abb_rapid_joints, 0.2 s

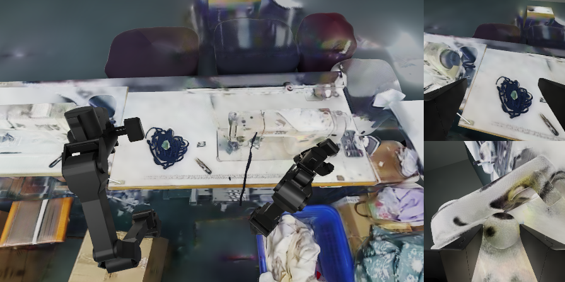R joints -44 94 26 50 -2 108, 303 -492 110, 71 -64 -30, 0 43 -90, 42. L joints 10 61 98 -73 0 -1, 244 254 405, 79 15 -59, 19 -98 0, 86. Camera -118 -40 973, 47 1 -88, -2 -100 -2
T_ROB_R: MoveAbsJ [-43.9,93.8,25.8,50.2,-1.9,108.0], vmax, fine, tool0;
T_ROB_R: g_MoveTo 42.4;
T_ROB_L: MoveAbsJ [10.4,61.3,97.6,-72.5,-0.4,-0.6], vmax, fine, tool0;
T_ROB_L: g_MoveTo 86.0;

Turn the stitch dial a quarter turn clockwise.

T_ROB_R: MoveAbsJ [-45.7,90.2,29.9,36.8,-6.1,113.0], vmax, fine, tool0;
T_ROB_R: g_MoveTo 37.0;
